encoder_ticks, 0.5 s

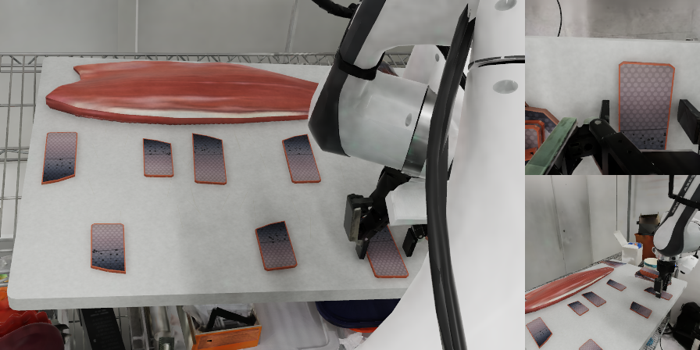R joints -10 38 -7 -122 11 160 -29, 533 -167 37, 0 0 -100, -5 100 0, 66. Camera -126 180 744, 74 -18 -64, -13 -98 13
1939,2481,1972,663,2176,3866,1718,66

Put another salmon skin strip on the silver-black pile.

1940,2483,1972,666,2176,3866,1718,25
